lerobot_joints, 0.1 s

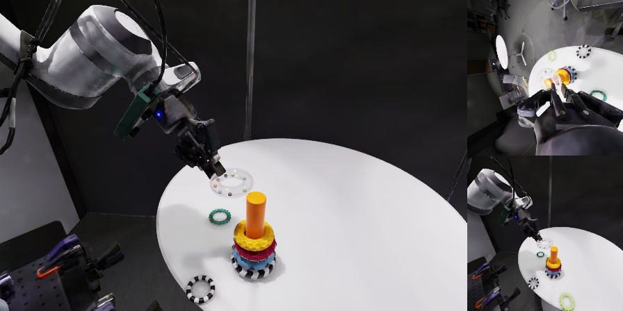R joints 18 -14 -22 -148 -66 129 32, 449 -157 242, 16 -66 -74, -14 72 -67, 22. Camera 193 -486 503, 60 64 -48, 73 -68 0
{"j1.pos": 18.4, "j2.pos": -14.0, "j3.pos": -22.4, "j4.pos": -148.4, "j5.pos": -65.8, "j6.pos": 128.8, "j7.pos": 32.2, "grip.pos": 25}

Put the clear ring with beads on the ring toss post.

{"j1.pos": 17.4, "j2.pos": -9.6, "j3.pos": -24.6, "j4.pos": -145.2, "j5.pos": -66.1, "j6.pos": 132.8, "j7.pos": 28.4, "grip.pos": 0}
